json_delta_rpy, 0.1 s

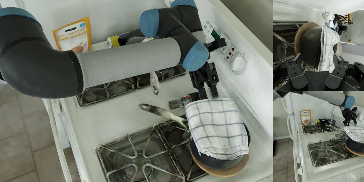R 790 38 161, -5 -82 -58, -3 -58 82, 68. Camera 385 -363 866, 23 56 -79, 92 -38 0

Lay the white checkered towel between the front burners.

{"arm": {"position": {"x": -0.3, "y": -2.4, "z": -1.9}}}
